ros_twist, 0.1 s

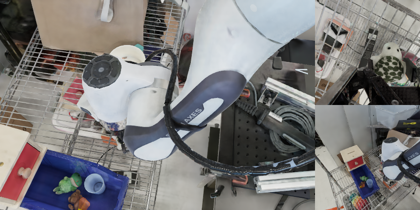R 607 104 48, -1 0 -100, -50 87 0, 53. Camera 462 336 772, 10 -44 -89, -98 -22 0

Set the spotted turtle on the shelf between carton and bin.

twist: {linear: {x: 0.040, y: -0.036, z: 0.026}, angular: {x: 0.01, y: -0.04, z: 0.25}}
gripper: {position: 0.013}
